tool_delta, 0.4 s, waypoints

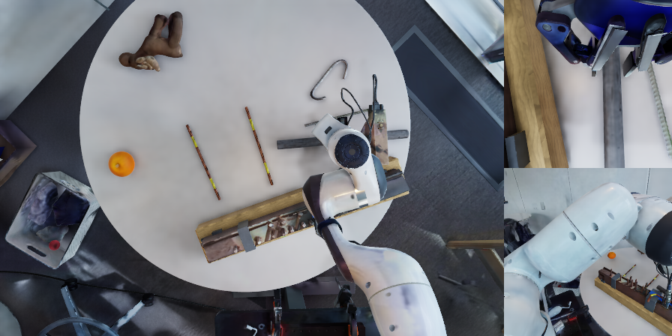R 251 1081 -59, 17 99 2, -8 0 100, 46. Camera 1100, -1 99 -13, 100 1 0

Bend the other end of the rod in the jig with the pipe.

R502502501500500500499
